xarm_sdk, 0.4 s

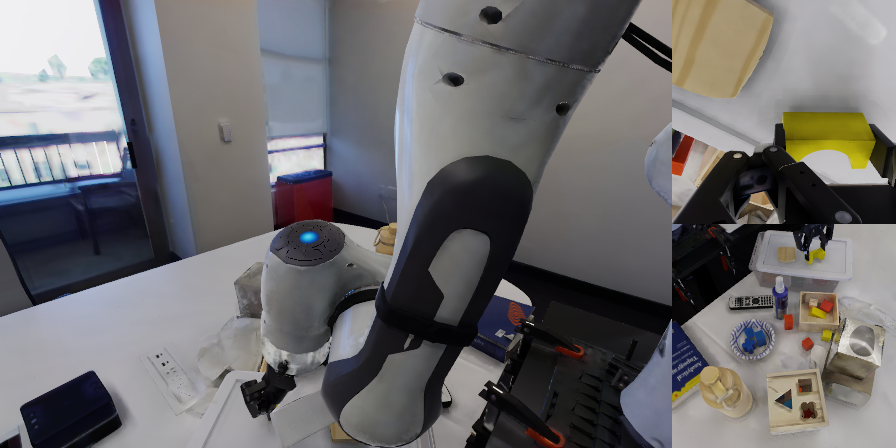R 460 276 141, 29 -11 -95, 34 94 -1, 60. Camera 153 514 590, 61 -71 -36, -76 -65 -1
arm.set_servo_cartesian([459.8, 275.8, 141.3, -179.4, 17.9, 160.5])
arm.set_gripper_position(584)

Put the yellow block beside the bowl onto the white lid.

arm.set_servo_cartesian([460.1, 276.3, 141.1, -179.9, 17.6, 160.2])
arm.set_gripper_position(720)
